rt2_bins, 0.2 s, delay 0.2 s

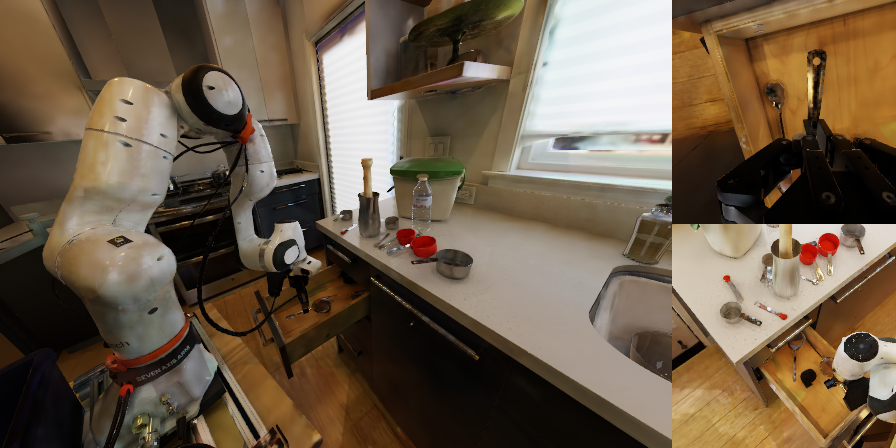R 361 28 -210, -6 -9 -99, 46 88 -11, 10. Camera 48 -487 379, 65 64 -40, 67 -73 -9

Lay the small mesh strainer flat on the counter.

0 131 102 156 128 128 132 255
